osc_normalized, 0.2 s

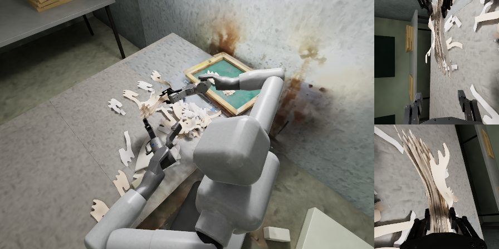R 512 -311 217, 81 35 -47, 57 -32 75, 30. L 464 -113 245, 77 -56 -30, -36 0 -93, 61. Camera 48 234 1023, 27 -48 -84, -87 -49 0

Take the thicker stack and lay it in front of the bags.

[0.073, 0.238, 0.005, 0.008, 0.000, 0.192, 1.00, -0.005, -0.006, -0.006, -0.002, 0.005, -0.003, -0.70]
